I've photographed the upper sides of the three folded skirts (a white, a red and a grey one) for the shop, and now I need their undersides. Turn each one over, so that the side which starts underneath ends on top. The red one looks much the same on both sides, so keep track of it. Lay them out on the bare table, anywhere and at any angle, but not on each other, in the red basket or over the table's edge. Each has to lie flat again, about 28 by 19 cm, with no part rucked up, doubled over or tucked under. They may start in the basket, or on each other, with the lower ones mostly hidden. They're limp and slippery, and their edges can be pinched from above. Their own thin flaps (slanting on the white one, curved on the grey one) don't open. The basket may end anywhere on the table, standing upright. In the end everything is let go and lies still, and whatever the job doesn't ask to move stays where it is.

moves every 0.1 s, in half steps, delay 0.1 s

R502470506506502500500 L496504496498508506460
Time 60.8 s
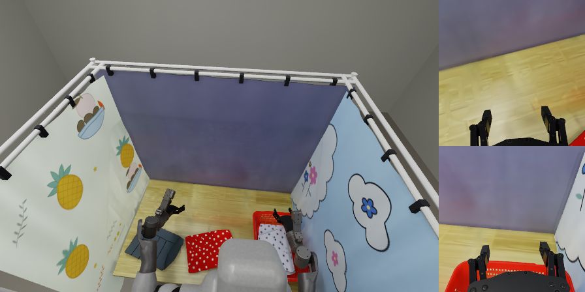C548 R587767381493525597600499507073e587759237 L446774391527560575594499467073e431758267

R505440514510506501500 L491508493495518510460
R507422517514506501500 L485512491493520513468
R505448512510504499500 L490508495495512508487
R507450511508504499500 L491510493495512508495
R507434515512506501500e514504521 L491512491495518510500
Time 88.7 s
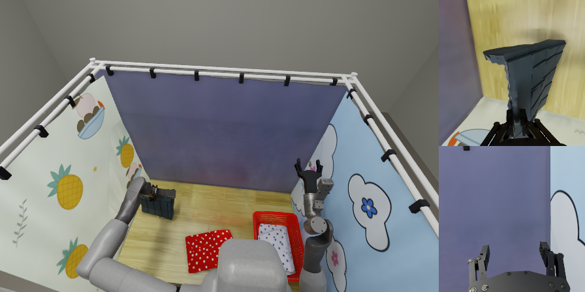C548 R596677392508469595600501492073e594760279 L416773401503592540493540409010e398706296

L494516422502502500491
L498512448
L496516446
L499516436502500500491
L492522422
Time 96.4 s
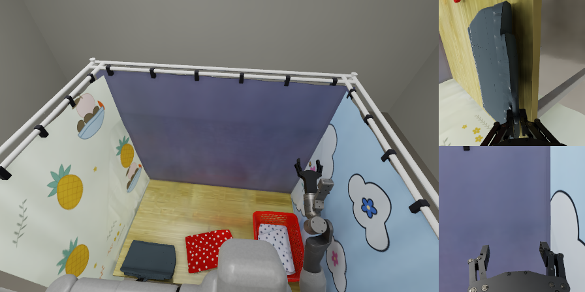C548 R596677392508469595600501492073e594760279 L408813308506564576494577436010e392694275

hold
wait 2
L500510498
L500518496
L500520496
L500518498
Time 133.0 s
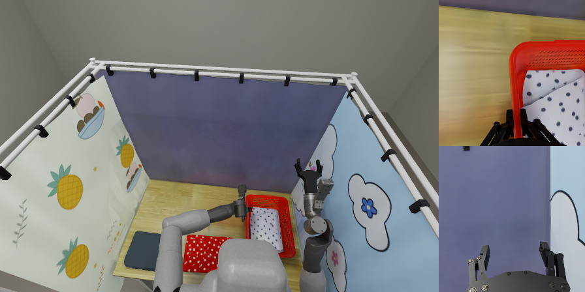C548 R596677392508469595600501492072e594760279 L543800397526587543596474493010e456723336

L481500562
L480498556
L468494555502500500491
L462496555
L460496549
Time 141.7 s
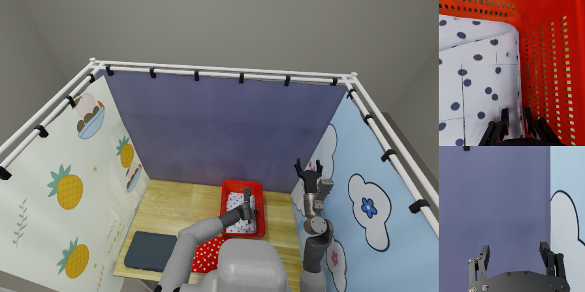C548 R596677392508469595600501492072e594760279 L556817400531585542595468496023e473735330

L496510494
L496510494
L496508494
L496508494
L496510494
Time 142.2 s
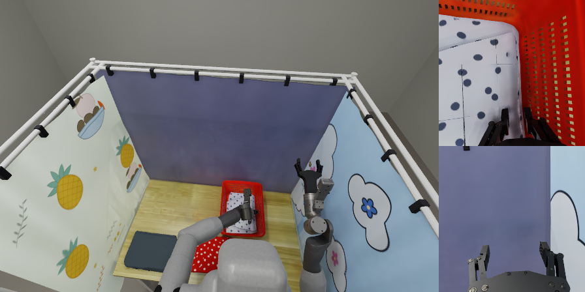C548 R596677392508469595600501492072e594760279 L556817400531585542595468496023e473735330

L496510494
L496508494
L496508494498500500476
L496510494498500500476
L500506494498500498488
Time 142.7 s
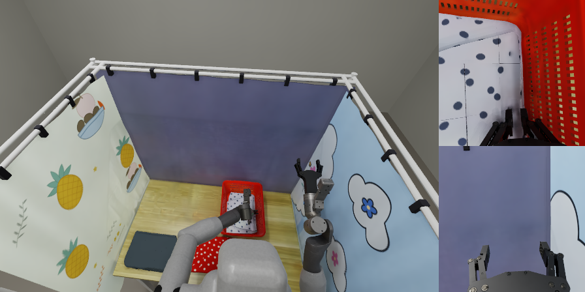C548 R596677392508469595600501492072e594760279 L555818399531586542595468496006e473735330

hold
hold
hold
hold
hold
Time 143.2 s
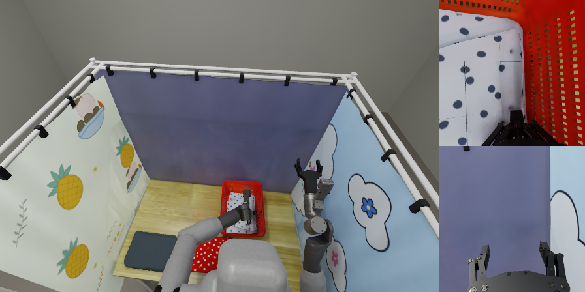C548 R596677392508469595600501492072e594760279 L555818399531586541594467496000e472735330

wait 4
L500504500
L498506500
L488506501
L482504501
L474504502
L472504502
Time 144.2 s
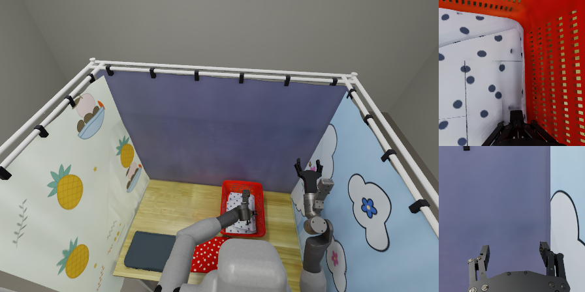C548 R596677392508469595600501492072e594760279 L554818399532585541594466496000e470735330

L480490502
L490476501
L506456502
L518440505
L516460505
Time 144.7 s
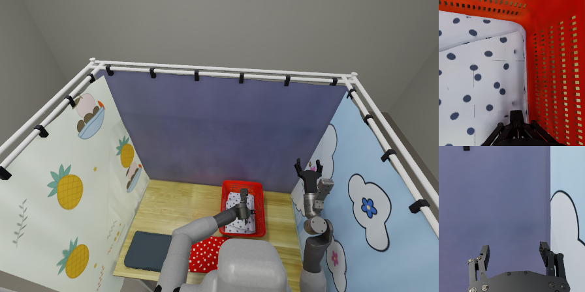C548 R596677392508469595600501492072e594760279 L552813398531586540594467497000e466734330

L506484504
hold
hold
hold
hold
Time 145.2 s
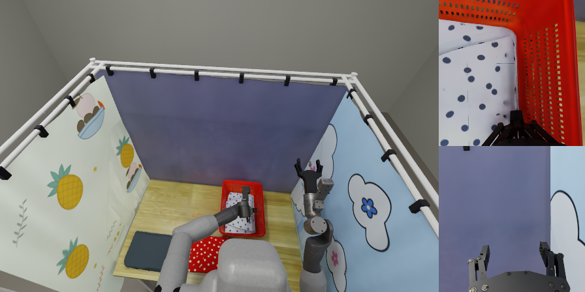C548 R596677392508469595600501492072e594760279 L553810399532586541594467496000e467733331

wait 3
L513502511502502502523
L526504520502504502523
L525512512500502500517
L512522505
L502526500
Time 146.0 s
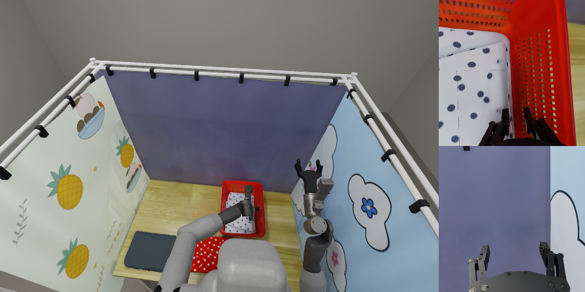C548 R596677392508469595600501492072e594760279 L557811401532586541594467495022e472732331

L502524498
L500520498
L500516498
L500516498
L500516498
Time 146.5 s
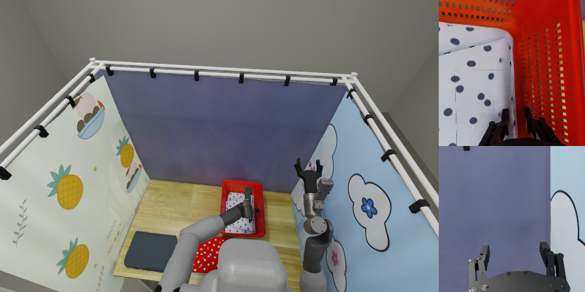C548 R596677392508469595600501492072e594760279 L557816401532586541594468495022e475733330

L500516498
L500514498
L500510496
L498508496
L498508496
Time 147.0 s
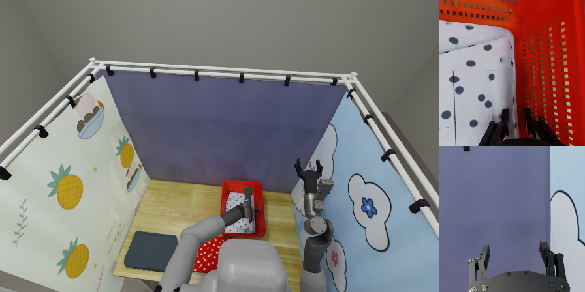C548 R596677392508469595600501492072e594760279 L557817402532585541594467495022e476733330

L500506496
L498508496
L498508496
L498506496
L498506496
L498506494
L498506494
L498506496
L498506496
L498506496
L498506496
L498506496
L498506496
L498506496
L498506496
L498506496500500500478
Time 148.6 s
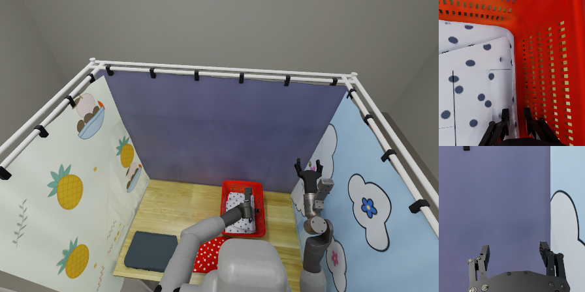C548 R596677392508469595600501492072e594760279 L557817402532585541594467495022e476734330

L498506496500500500478
L500502498498502500489
hold
L502496504
hold
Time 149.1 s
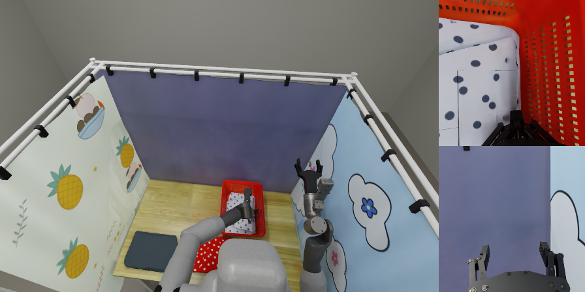C548 R596677392508469595600501492072e594760279 L557819401532586540594468494000e476734330

hold
hold
hold
hold
hold
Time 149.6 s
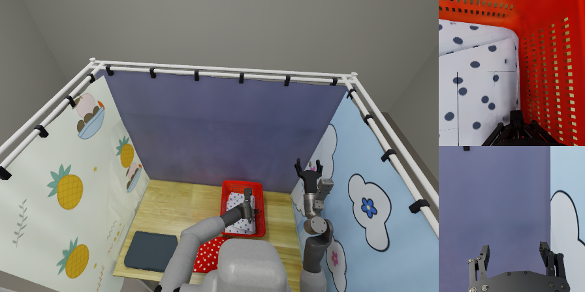C548 R596677392508469595600501492072e594760279 L557818401532586540594468494000e476734330

hold
hold
hold
hold
hold
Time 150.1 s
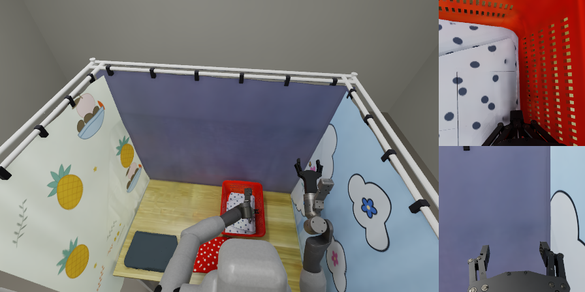C548 R596677392508469595600501492072e594760279 L557818401532586540594468494000e476734330

hold
hold
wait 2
L498504500
L498508502
L490506501
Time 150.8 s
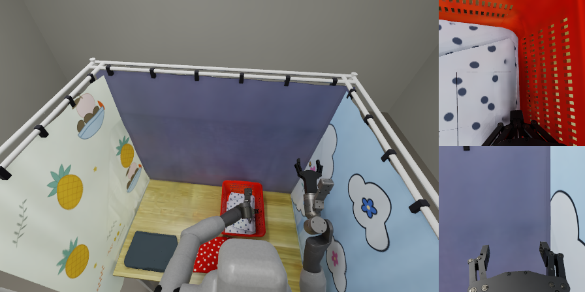C548 R596677392508469595600501492072e594760279 L557818401532586540594467494000e476734330

L482504499
L476504500
L476506500
L482492499496500502500
L490478499492500505500
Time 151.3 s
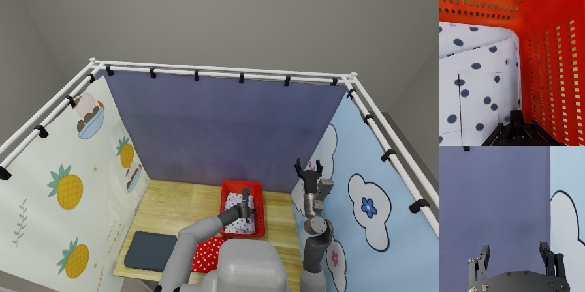C548 R596677392508469595600501492072e594760279 L554818401532586540594467494000e473733330

L508456501490502505500
L522442502490504503500
L518460505
L502488506
L494504500
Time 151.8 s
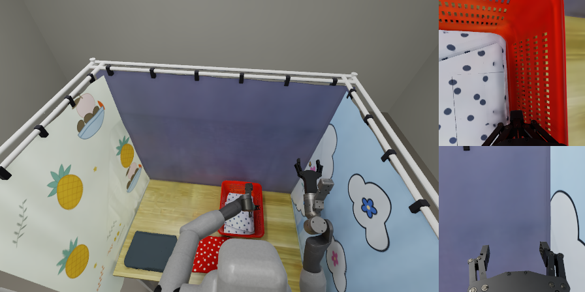C548 R596677392508469595600501492072e594760279 L557809401531589533595469494000e475729333

L496502500
L496502500
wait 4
L498504494500500500526
L495508488498502500526
L497518490498502500520
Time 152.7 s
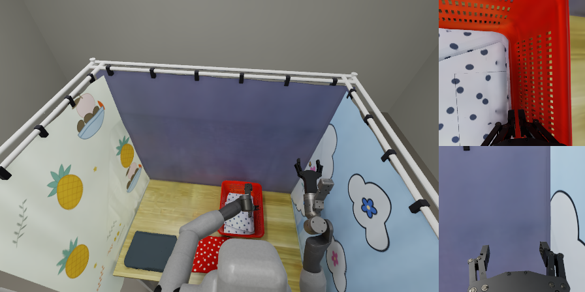C548 R596677392508469595600501492072e594760279 L556810401531589533595469495014e475730333

L500524496500500500505
L502516498
L502514500
L502516502
L500518500
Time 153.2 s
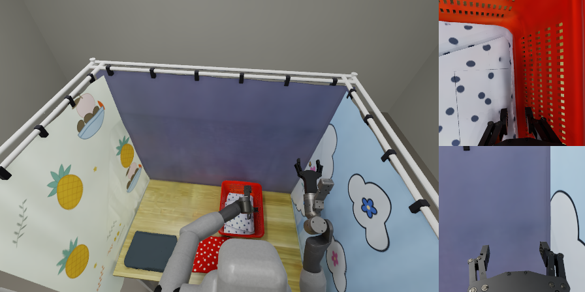C548 R596677392508469595600501492072e594760279 L555815400531589532595469495026e475731332

L502514498
L502508498
L502508500
L502512500
L502514498
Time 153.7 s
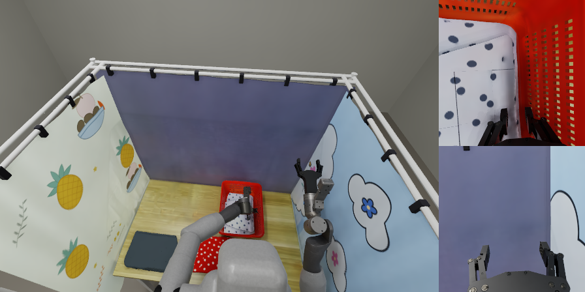C548 R596677392508469595600501492072e594760279 L555817400531589533595469495026e476731331

L500514496
L498514494
L498514494
L495512492
L495512492
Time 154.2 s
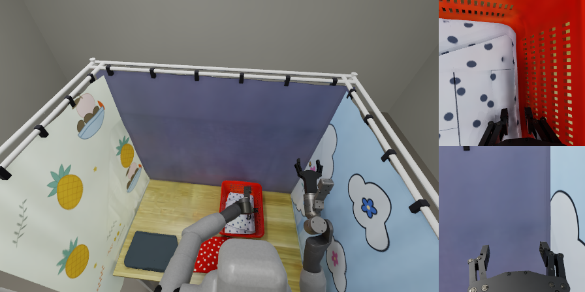C548 R596677392508469595600501492072e594760279 L556817401532589533595468494025e478731331

L495512492
L495512492
L495512492
L495512492
L495512492
L495512492
L495512492
L495512492
L495512492
L495512492
L495512492
L495512492
L495512492
L495512492
L495512492
L495512492
L495512492
L495512492
L495512492498500502475
L495512492498500502475
L497510492498500500486
L502504496
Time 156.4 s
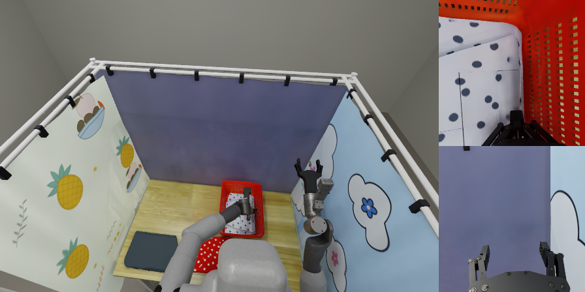C548 R596677392508469595600501492072e594760279 L555819400531589533595469495000e478732331

hold
hold
hold
hold
hold
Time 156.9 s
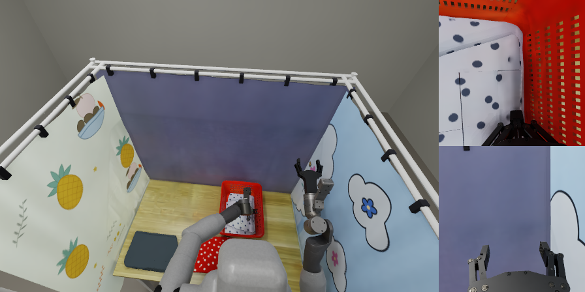C548 R596677392508469595600501492072e594760279 L555819400531589533595469495000e478732331

hold
L500502500
L498504500
L492504501
L486502501
L480502502
L478504504
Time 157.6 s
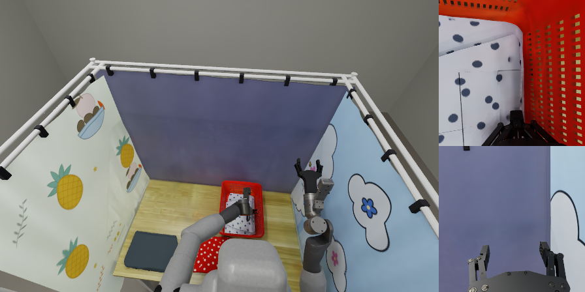C548 R596677392508469595600501492072e594760279 L554819400532589532595468494000e476732331

L482490503
L486476503
L504456506502500502500
L521442506502500504500
L519458507
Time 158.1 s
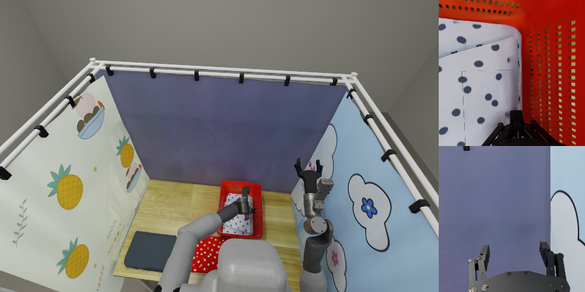C548 R596677392508469595600501492072e594760279 L552815399529590532596471495000e473732332

L510480505
L498494506
L498496506
L498496506
L496496506
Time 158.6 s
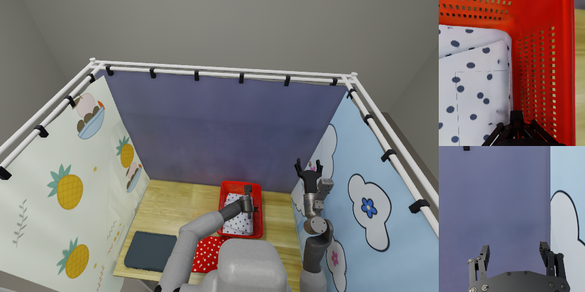C548 R596677392508469595600501492072e594760279 L554812399529590532596471495000e474730332

L498496504
L498496504
hold
hold
hold
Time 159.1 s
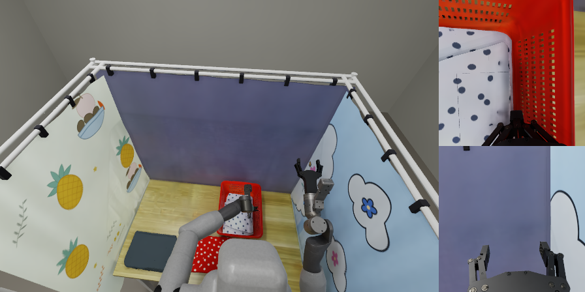C548 R596677392508469595600501492072e594760279 L554811400529590532596471495000e474730332

hold
L504502494504502500519
L507504487508504499519
L505518486504504500515
L501528492
L498530496
L500526496
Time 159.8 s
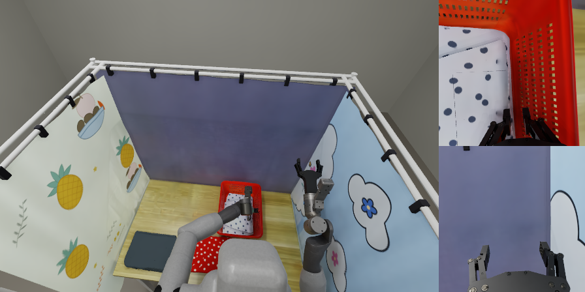C548 R596677392508469595600501492072e594760279 L555814399530589535595471492018e473731332

L500520496
L498518498
L498516498500500504500
L498514496
L496514496501500514500
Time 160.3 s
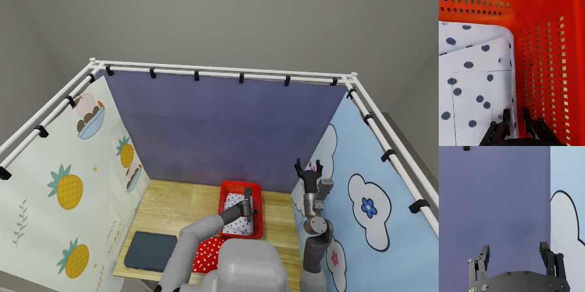C548 R596677392508469595600501492072e594760279 L555817399529589535596472492018e475732331

L494518496502500522500
L494516496501500518500
L494514494499500508500
L496512494
L496512494
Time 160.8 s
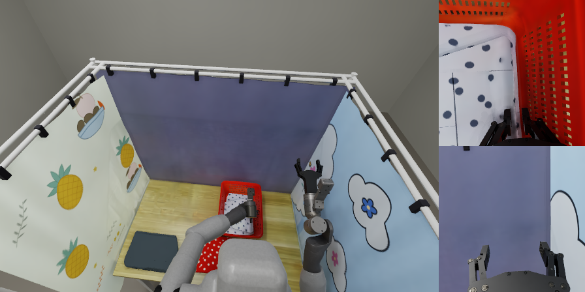C548 R596677392508469595600501492072e594760279 L554818399520591537598482492016e482731330

L495512492
L493510492
L493512492
L495512492
L495512492
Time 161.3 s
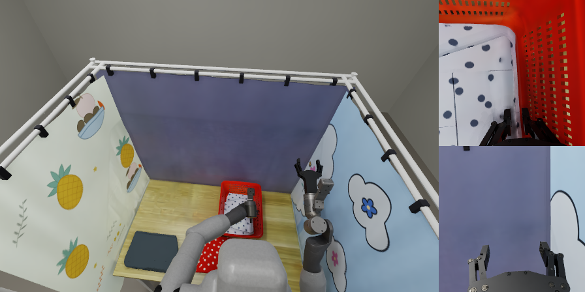C548 R596677392508469595600501492072e594760279 L554818399520591537598482492017e482731330

L495512492
L495512492
L495512492
L495512492
L495512492
L495512492498500500483
L495512492498500500483
L492510495498500502491
L494508496498500502491
L494508494498500502491
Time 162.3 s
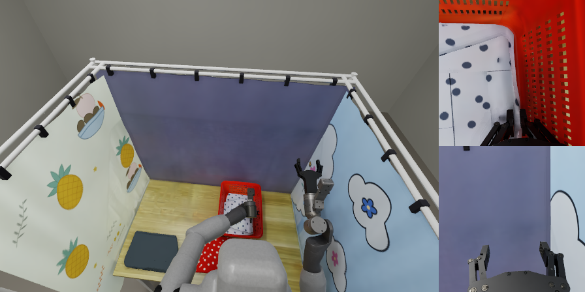C548 R596677392508469595600501492072e594760279 L555819399520591537598482492009e482731330

L494508494
L494508496
L494508496
L494508496
L494508496
L494508496
L494508496
L494508496
L494508496
L494508496
L494508496
L496508496
L494508496
L494506494
L494506494
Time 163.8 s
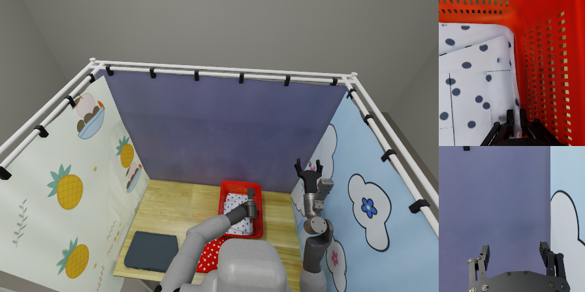C548 R596677392508469595600501492072e594760279 L555819399520591537598482492009e482731330

L496508496
L496508496
L496506496
L496506496
L496506496
L498476498498500494491
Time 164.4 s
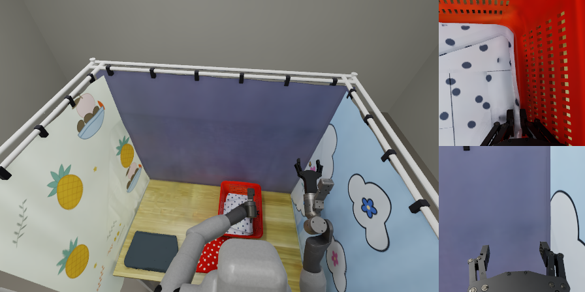C548 R596677392508469595600501492072e594760279 L554819399520591537598482492009e481731330

L502444498497500488491
L502418506501500484491
L505406508502502480491
L493406509500502478491
L485406509500500478491
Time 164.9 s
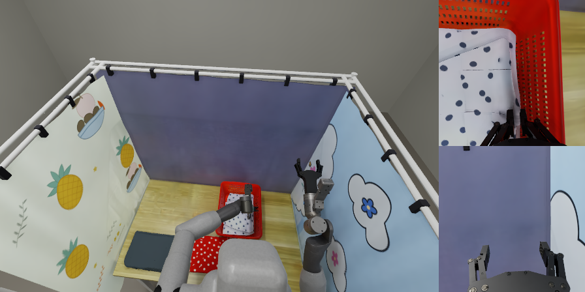C548 R596677392508469595600501492072e594760279 L553805398530589534595471492009e468730333

L465412511500500480491
L453418510500500480491e419504488
L443436513501500482491e422510480
L442452509501500482491
L448464508501500486491
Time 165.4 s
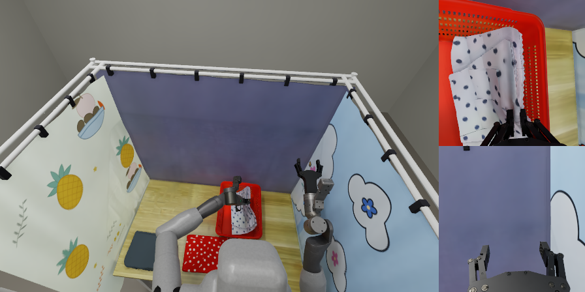C548 R596677392508469595600501492072e594760279 L541787400544583533589456493009e449729331

L444470508501500486491
L441472509501500484491
L439478511501498488491e451512470
L441480511501498488491e457514469
L439482509501500488491
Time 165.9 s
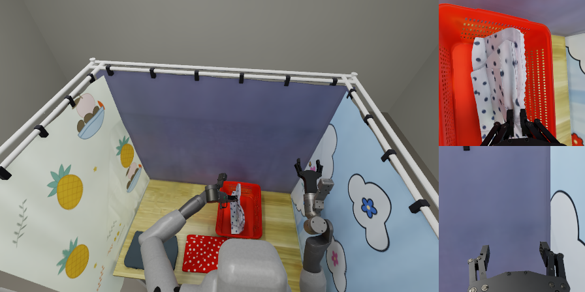C548 R596677392508469595600501492072e594760279 L526782401553578532584446493009e433730325

L437486511501500490491
L441480509501500490491
L437476509499498488491
L447478512499498490491e474502478
L455476512501498492491e482504481
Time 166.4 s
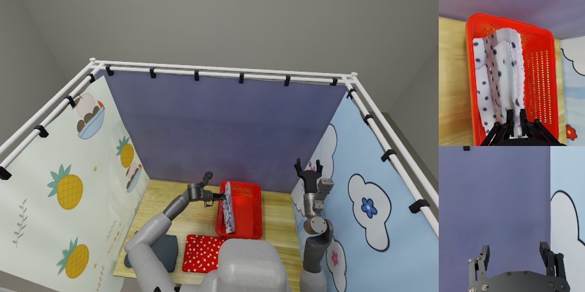C548 R596677392508469595600501492072e594760279 L510778402560573532578438494009e423728319

L461472509501500492491
L461474509502500494491
L477478510
L469470510502498494491
L457460511502500494491
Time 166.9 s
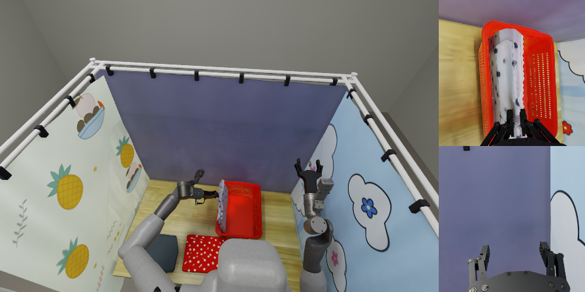C548 R596677392508469595600501492072e594760279 L500774403564571531575435494009e418728315

L467470513
L493482509
L504490504
L504490504
L504490504
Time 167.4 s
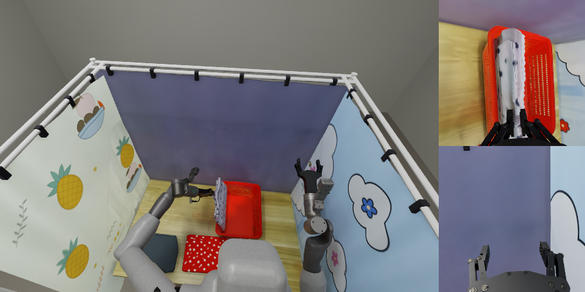C548 R596677392508469595600501492072e594760279 L495771404564570532575434494009e416726314

L504492504
L502496502
hold
hold
hold
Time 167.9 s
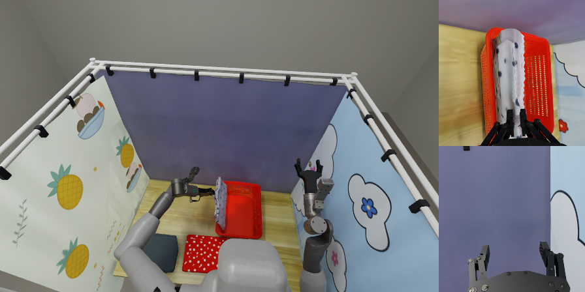C548 R596677392508469595600501492072e594760279 L495770405565569532574433494009e416725314

hold
L474484504500498498491
L446468508500498496491
L427486516500494496491
L427514516500492496491
L442528507498494498491
